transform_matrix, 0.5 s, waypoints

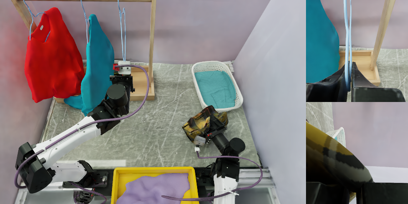R 238 -280 184, 89 45 -3, 3 1 100, 7. L 345 112 372, 100 -1 4, -1 -100 -1, 3. Camera -173 29 974, 53 -4 -85, -2 -100 4
right matrix: -0.450 0.028 0.893 0.238 0.893 0.006 0.450 -0.280 0.007 1.000 -0.028 0.184; gripper: 0.007
left matrix: -0.044 -0.006 0.999 0.345 -0.012 -1.000 -0.007 0.112 0.999 -0.013 0.044 0.372; gripper: 0.003

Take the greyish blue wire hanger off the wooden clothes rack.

right matrix: -0.451 0.028 0.892 0.238 0.893 0.008 0.451 -0.280 0.006 1.000 -0.028 0.184; gripper: 0.000
left matrix: -0.069 -0.022 0.997 0.409 -0.039 -0.999 -0.024 0.106 0.997 -0.041 0.068 0.365; gripper: 0.000
